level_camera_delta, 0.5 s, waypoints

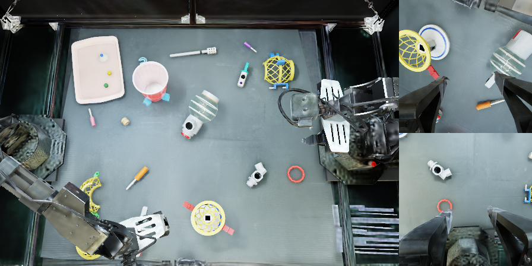R 246 705 208, -35 94 0, 0 0 100, 45. L -106 798 -15, 33 95 1, -89 31 -32, 59. Camera 934, 1 96 27, 100 -1 0

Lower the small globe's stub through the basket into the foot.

R500500500500500500499 L416556454534564489501
